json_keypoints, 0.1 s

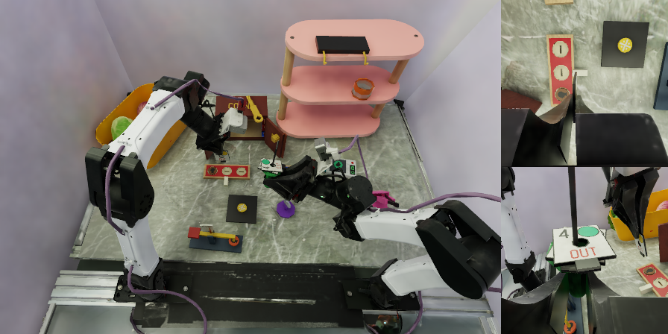R 221 1 246, 27 92 28, 93 -17 -31, 18. L 348 137 183, 0 -60 -80, -100 2 -1, 3. Camera -144 44 846, 55 1 -83, 2 -100 1
{"right": {"points": [188.6, -109.8, 212.0, 203.0, 4.0, 251.9, 238.2, -2.5, 240.1]}, "left": {"points": [348.7, 208.4, 279.2, 337.0, 137.2, 182.7, 359.5, 136.7, 182.9]}}

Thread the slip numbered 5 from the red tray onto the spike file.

{"right": {"points": [188.5, -109.8, 212.0, 211.5, 2.4, 249.2, 230.1, -1.1, 242.9]}, "left": {"points": [299.9, 224.3, 328.6, 284.1, 141.5, 242.5, 304.1, 140.4, 242.3]}}
